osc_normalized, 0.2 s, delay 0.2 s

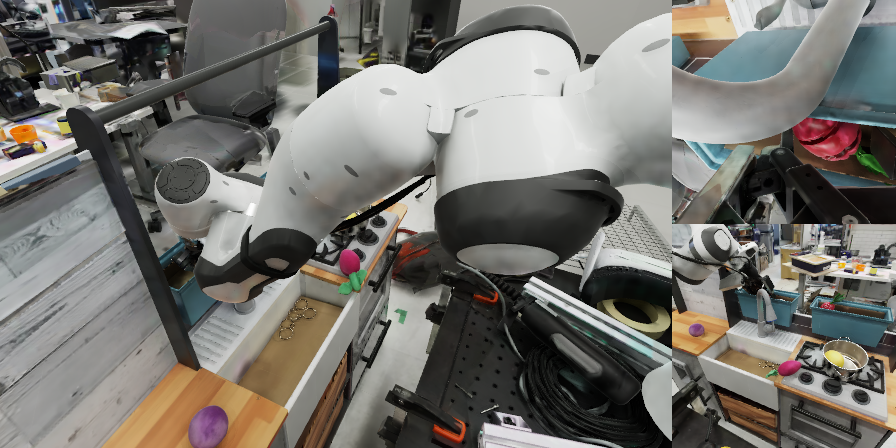R 825 20 145, 43 -38 -82, 14 93 -35, 61. Camera 282 445 695, 39 -70 -60, -87 -49 0

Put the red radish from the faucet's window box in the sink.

[-0.009, 0.001, 0.017, -0.006, -0.011, 0.004, 0.92]
